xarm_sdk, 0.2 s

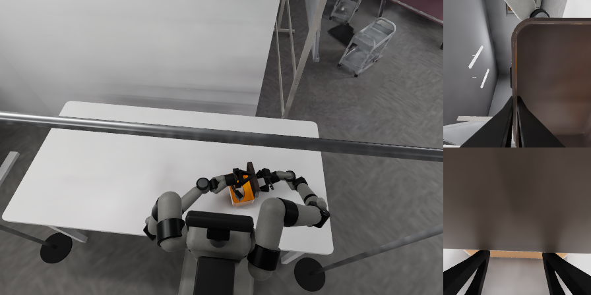R 364 -153 48, -29 88 -38, 95 30 -1, 62. L 359 -131 170, 29 -96 5, 1 -5 -100, 4. Camera -191 -10 1275, 53 3 -85, 9 -100 2
right.set_servo_cartesian([364.1, -153.1, 47.9, -178.5, -67.9, 106.3])
right.set_gripper_position(583)
left.set_servo_cartesian([358.6, -130.7, 169.7, -87.1, -0.4, -163.1])
left.set_gripper_position(40)

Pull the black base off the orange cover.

right.set_servo_cartesian([363.0, -149.1, 48.9, -178.9, -67.8, 106.7])
right.set_gripper_position(592)
left.set_servo_cartesian([357.5, -131.0, 180.8, -87.3, -0.6, -163.1])
left.set_gripper_position(0)
